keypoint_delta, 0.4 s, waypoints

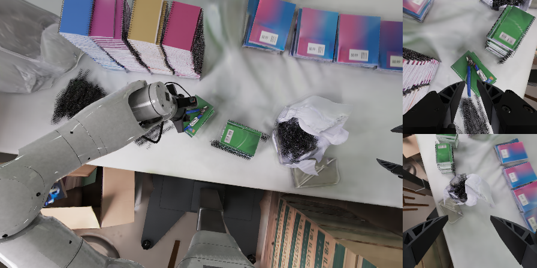R 516 648 -7, -31 94 16, 47 0 88, 90. L -56 788 112, 29 95 6, 22 -1 -98, 35. Camera 931, -1 100 4, 100 1 0

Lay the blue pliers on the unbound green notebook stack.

R500500500498500496502500504 L440423479511499460491499544
